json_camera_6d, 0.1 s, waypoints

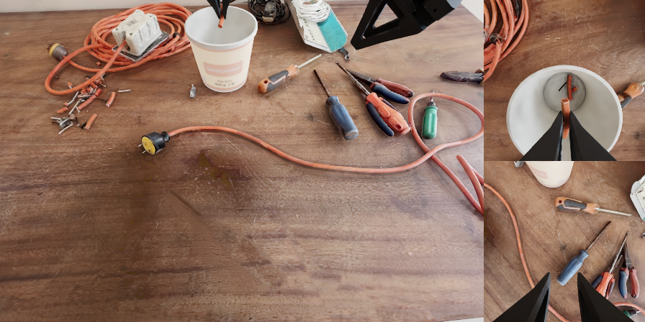R 163 -166 282, -32 20 92, 66 -65 37, 29. L -36 -274 391, 0 27 96, 100 4 -1, 7. Base. Camera 340, 0 -50 -87
{"right": {"position": [0.163, -0.166, 0.282], "rotation": [-0.676, -0.733, -0.073, 0.663, -0.649, 0.373], "gripper": 0.029}, "left": {"position": [-0.036, -0.274, 0.391], "rotation": [0.043, -0.962, 0.269, 0.999, 0.041, -0.013], "gripper": 0.007}, "base": [0.000, 0.000, 0.000]}

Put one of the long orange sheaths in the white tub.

{"right": {"position": [0.164, -0.166, 0.282], "rotation": [-0.670, -0.739, -0.075, 0.670, -0.645, 0.369], "gripper": 0.030}, "left": {"position": [-0.033, -0.274, 0.401], "rotation": [0.052, -0.960, 0.274, 0.999, 0.049, -0.019], "gripper": 0.000}, "base": [0.000, 0.000, 0.001]}
